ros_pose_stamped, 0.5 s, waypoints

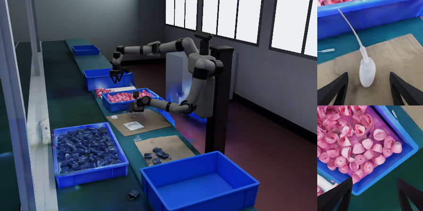R 465 -452 218, 0 0 -100, 65 76 0, 60. L 374 -260 48, -19 -82 -54, -98 22 0, 55. Camera 898 1707 817, -31 -89 -34, -94 33 0
right_pose: {position: {x: 0.4653, y: -0.4518, z: 0.2177}, orientation: {x: -0.347, y: -0.938, z: 0.002, w: 0.001}}
right_gripper: {position: 0.0600}
left_pose: {position: {x: 0.3735, y: -0.2605, z: 0.0485}, orientation: {x: 0.548, y: -0.685, z: 0.298, w: 0.376}}
left_gripper: {position: 0.0554}

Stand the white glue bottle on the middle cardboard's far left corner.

right_pose: {position: {x: 0.4652, y: -0.4520, z: 0.2175}, orientation: {x: -0.348, y: -0.938, z: 0.003, w: 0.001}}
right_gripper: {position: 0.0607}
left_pose: {position: {x: 0.3705, y: -0.2816, z: 0.0380}, orientation: {x: 0.547, y: -0.687, z: 0.301, w: 0.372}}
left_gripper: {position: 0.0132}
